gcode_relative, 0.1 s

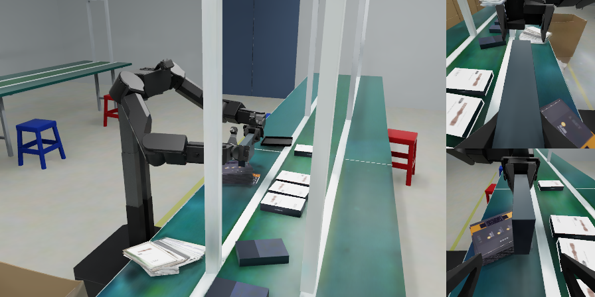R 494 -119 222, 0 94 -35, 100 0 0, 91. L 494 63 211, 2 -93 -36, -100 -2 1, 30. Camera 993 -1665 832, -32 88 -34, 94 34 0

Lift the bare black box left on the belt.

T1 G91 G1 X0.0 Y0.0 Z0.0 A0.0 B0.0 C0.0 S90.2
T2 G91 G1 X0.0 Y0.0 Z0.0 A0.0 B0.0 C0.0 S0.0
